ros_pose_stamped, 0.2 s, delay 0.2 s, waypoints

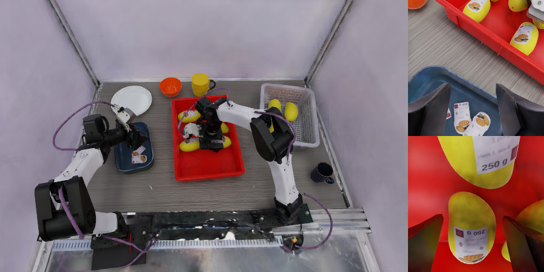R 344 -83 33, -1 20 -98, 100 5 0, 76. L 355 213 151, 58 -72 -37, -78 -63 0, 58. Camera -162 21 923, 52 -6 -85, -11 -99 0
right_pose: {position: {x: 0.3443, y: -0.0832, z: 0.0329}, orientation: {x: -0.686, y: -0.720, z: -0.071, w: 0.074}}
right_gripper: {position: 0.0760}
left_pose: {position: {x: 0.3548, y: 0.2126, z: 0.1513}, orientation: {x: 0.748, y: -0.357, z: 0.504, w: 0.242}}
left_gripper: {position: 0.0577}

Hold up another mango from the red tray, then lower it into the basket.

right_pose: {position: {x: 0.3452, y: -0.0837, z: 0.0337}, orientation: {x: -0.686, y: -0.720, z: -0.075, w: 0.070}}
right_gripper: {position: 0.0732}
left_pose: {position: {x: 0.3549, y: 0.2129, z: 0.1514}, orientation: {x: 0.747, y: -0.357, z: 0.505, w: 0.246}}
left_gripper: {position: 0.0581}
